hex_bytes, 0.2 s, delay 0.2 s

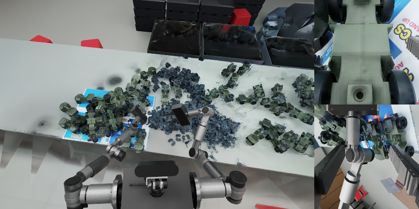R 73 1092 605, -78 61 15, 50 74 -44, 45. L -123 1317 841, 11 49 86, 60 66 -45, 91. Camera 1384, 1 83 55, 100 -1 0

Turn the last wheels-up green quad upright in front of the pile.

8008008008008008007F77F87FC80480080080003B
